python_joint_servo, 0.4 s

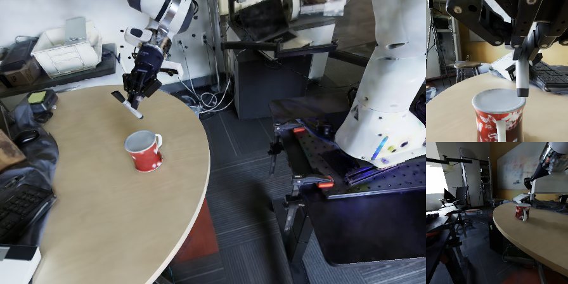R joints -44 34 16 -107 59 120 -131, 631 -143 181, 42 73 -54, 86 -52 -2, 15. Camera 402 467 572, 2 -72 -69, -99 8 -11
arm.servo_j([-0.767, 0.593, 0.276, -1.872, 1.038, 2.100, -2.279])
arm.gripper.move(0.015)

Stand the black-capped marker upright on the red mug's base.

arm.servo_j([-0.874, 0.749, 0.353, -1.842, 1.171, 1.880, -2.492])
arm.gripper.move(0.000)
